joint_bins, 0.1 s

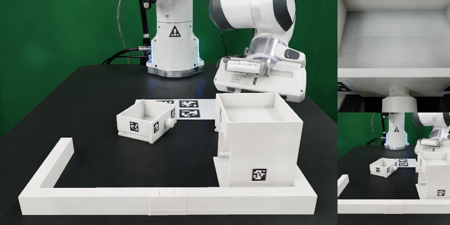R joints 35 27 0 -147 -111 136 36, 359 158 27, 63 -35 -69, -48 -87 1, 39. Camera 1018 -33 296, -92 1 -39, 2 100 -2

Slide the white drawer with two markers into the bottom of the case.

128 128 128 128 128 128 128 129
